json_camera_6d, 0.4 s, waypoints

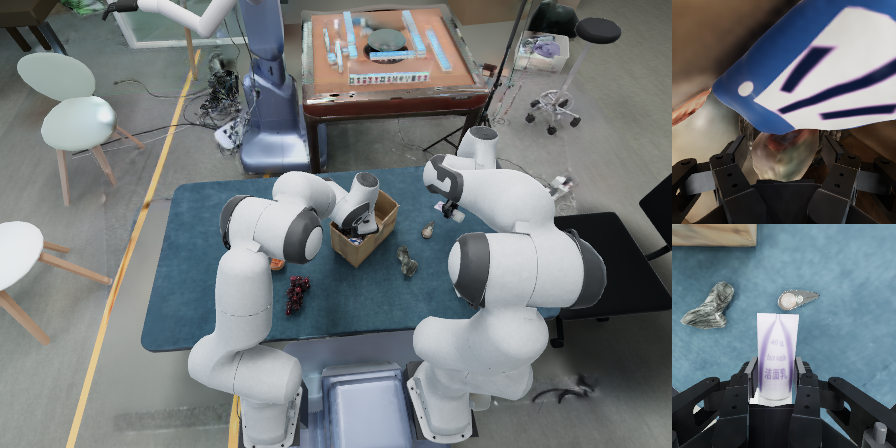R 375 -44 1151, 2 56 83, 68 -62 40, 31. L 65 48 1325, -9 55 83, -95 19 -23, 69. Camera 1169, -2 -56 -83
{"right": {"position": [0.375, -0.044, 1.151], "rotation": [-0.737, -0.549, 0.394, 0.675, -0.619, 0.401], "gripper": 0.031}, "left": {"position": [0.065, 0.048, 1.325], "rotation": [0.287, 0.811, -0.510, -0.954, 0.192, -0.231], "gripper": 0.069}}

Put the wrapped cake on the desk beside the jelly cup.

{"right": {"position": [0.375, -0.044, 1.151], "rotation": [-0.737, -0.549, 0.394, 0.675, -0.619, 0.401], "gripper": 0.000}, "left": {"position": [0.063, 0.046, 1.320], "rotation": [0.287, 0.812, -0.509, -0.954, 0.193, -0.230], "gripper": 0.052}}
